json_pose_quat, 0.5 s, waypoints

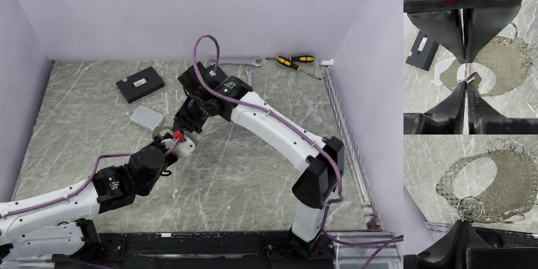R 280 54 230, 35 42 -84, -36 -77 -53, 1. L 246 79 222, 89 -37 -27, -46 -72 -53, 3. Camera -177 10 952, 51 -3 -86, -1 -100 3
{"right": {"position": [0.280, 0.054, 0.230], "rotation": [0.254, -0.931, 0.229, -0.125], "gripper": 0.001}, "left": {"position": [0.246, 0.079, 0.222], "rotation": [0.055, -0.704, 0.372, -0.602], "gripper": 0.003}}

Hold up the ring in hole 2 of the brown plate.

{"right": {"gripper": 0.000}, "left": {"position": [0.244, 0.078, 0.221], "rotation": [0.044, -0.711, 0.360, -0.602], "gripper": 0.000}}
